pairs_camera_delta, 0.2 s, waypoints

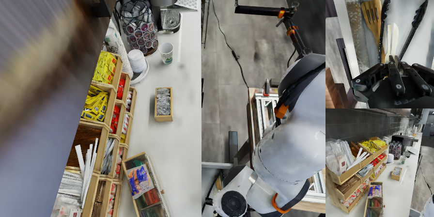R 250 424 856, 14 45 88, -98 -10 20, 8. Camera 932, -12 -45 -88

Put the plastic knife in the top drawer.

position x=+0 y=+16 z=+29 rotation rx=-0.3 ry=-0.5 rz=+0.9 grip=-8
